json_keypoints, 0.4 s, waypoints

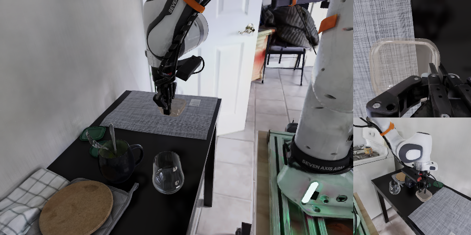R 429 -134 128, -1 -1 -100, 9 100 -1, 7. Camera 171 507 542, 28 -79 -54, -95 -30 -5
{"arm": {"points": [429.8, -132.7, 247.6, 427.7, -147.4, 127.7, 430.2, -120.1, 127.4]}}

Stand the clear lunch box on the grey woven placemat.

{"arm": {"points": [440.5, -232.0, 204.1, 440.1, -241.7, 84.1, 440.3, -221.7, 84.1]}}
